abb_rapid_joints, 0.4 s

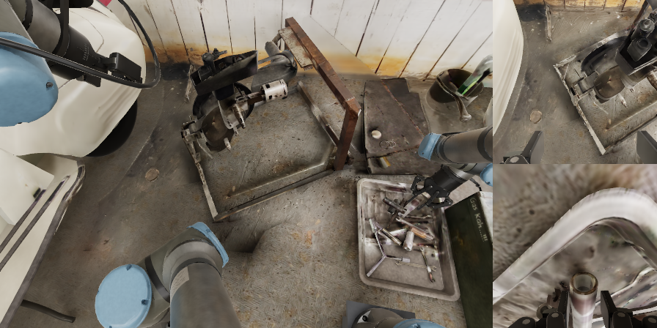R joints -107 -139 -99 -59 104 24, 453 -496 29, -35 34 -87, -70 -71 0, 34. L joints -45 -54 -110 -86 72 40, 372 346 603, 46 -1 -89, 3 -100 2, 88. Camera 33 4 944, 48 14 -87, 17 -98 -7
T_ROB_R: MoveAbsJ [-107.5,-139.1,-99.2,-59.4,104.1,23.5], vmax, fine, tool0;
T_ROB_R: g_MoveTo 33.6;
T_ROB_L: MoveAbsJ [-44.8,-54.4,-110.1,-86.3,72.0,40.1], vmax, fine, tool0;
T_ROB_L: g_MoveTo 87.6;

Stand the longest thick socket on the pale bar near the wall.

T_ROB_R: MoveAbsJ [-107.4,-139.4,-99.3,-59.3,104.2,23.6], vmax, fine, tool0;
T_ROB_R: g_MoveTo 0.3;
